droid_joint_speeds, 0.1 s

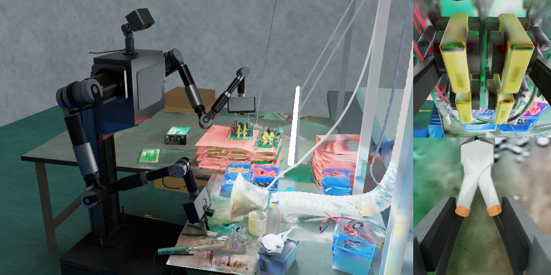R joints 108 -84 -96 -95 6 94 4, 474 -297 18, 31 0 -95, 5 -100 1, 30. L joints -122 -104 57 -120 14 141 -69, 393 485 203, 13 -29 -95, 97 24 6, 57. Camera 960 -1611 924, -33 88 -34, 94 35 0

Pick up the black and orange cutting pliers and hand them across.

[0.00, 0.00, 0.02, -0.27, 0.01, 0.25, 0.01, 1.00, 0.00, 0.00, 0.00, 0.00, 0.00, 0.00, 0.00, 0.81]
